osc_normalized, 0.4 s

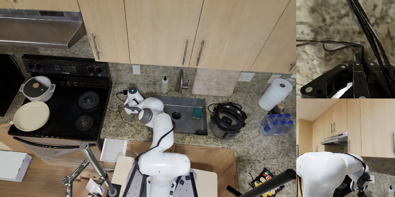R 670 339 20, 18 8 -98, 34 -94 -1, 6. Camera -340 19 1637, 57 10 -82, 18 -98 0

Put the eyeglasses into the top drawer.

[0.001, -0.002, 0.001, -0.001, 0.004, -0.004, 1.00]
